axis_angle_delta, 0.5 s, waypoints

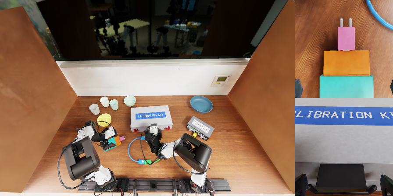R 339 2 77, 92 7 -38, 9 -100 2, 75. L 258 291 71, 22 -49 -84, -91 -41 0, 92. Camera -75 20 878, 68 2 -74, 1 -100 -2

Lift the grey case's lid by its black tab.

right position: 0.2 0.2 0.4; rotation: 0.64 -0.77 0.07 0.9; gripper: 7.5
left position: 0.0 0.0 0.0; rotation: 0.47 -0.70 -0.54 0.6; gripper: 9.2
